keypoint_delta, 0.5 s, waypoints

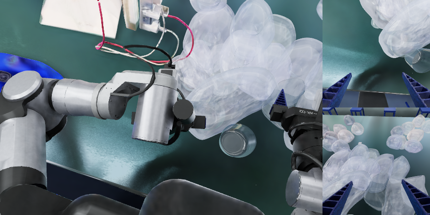R 334 881 207, 14 55 82, 99 0 -17, 103. L 27 954 156, 14 98 11, 99 -13 -8, 103. Camera 1108, 0 98 20, 100 0 0

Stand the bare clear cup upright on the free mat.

L630519468448513504526494453
